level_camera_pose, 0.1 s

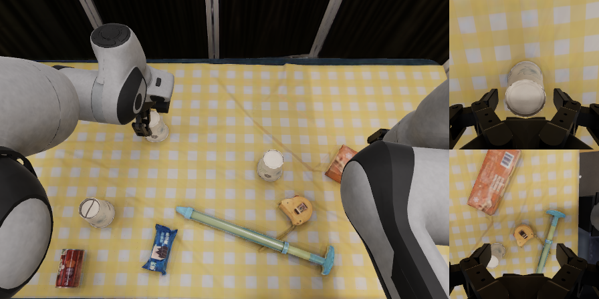R 260 577 159, 0 100 -1, -11 -1 -99, 85. L -202 791 401, 0 100 -1, -10 -1 -99, 74. Camera 872, 0 93 37, 100 0 0
R565644290500600499489499401085 L450698350500600499490499401074

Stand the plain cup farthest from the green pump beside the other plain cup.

L450699350500600500490500401074
